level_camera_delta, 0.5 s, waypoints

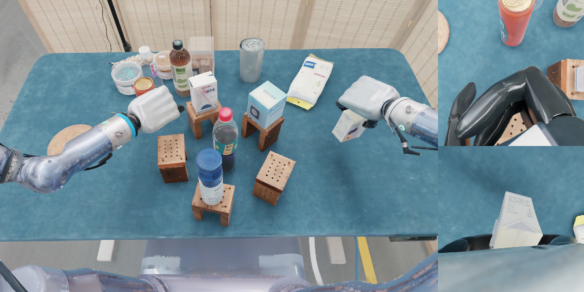R 333 548 429, 18 98 7, -60 5 80, 37, tips -11 96 114, -24 128 139, -27 79 86, -39 82 70, -56 79 65. L -165 549 447, -24 87 44, 88 1 47, 90, tips 13 78 132, 27 156 138, 30 80 88, 41 82 68, 57 79 64. Camera 712, -1 84 54, 100 2 0

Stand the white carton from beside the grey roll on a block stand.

R342459414507438501463 L454471603501471500489t500503498i500495501
